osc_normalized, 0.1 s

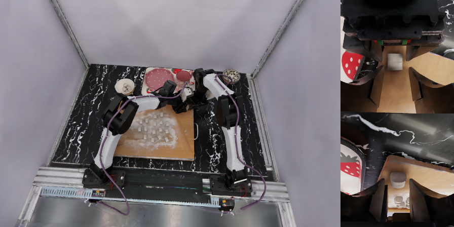R 426 -106 42, -5 14 -99, -94 -34 0, 44. L 410 -77 50, 25 -78 -57, -95 -32 2, 45. Camera -162 1 934, 51 0 -86, 4 -100 2

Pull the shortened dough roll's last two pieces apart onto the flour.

[0.000, 0.000, -0.002, 0.000, 0.000, 0.000, -0.01, 0.000, 0.002, -0.004, 0.000, 0.000, 0.000, -0.03]
